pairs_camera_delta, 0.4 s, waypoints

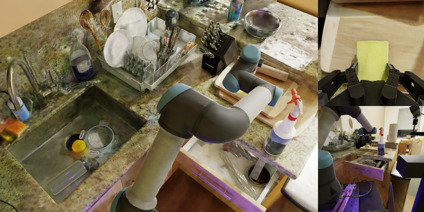R 414 -96 1366, 17 39 90, 84 42 -34, 56. Camera 1247, 0 -62 -78

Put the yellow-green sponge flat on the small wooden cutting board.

position x=+8 y=-31 z=+31 rotation rx=+1.7 ry=+8.7 rz=+9.5 grip=-40
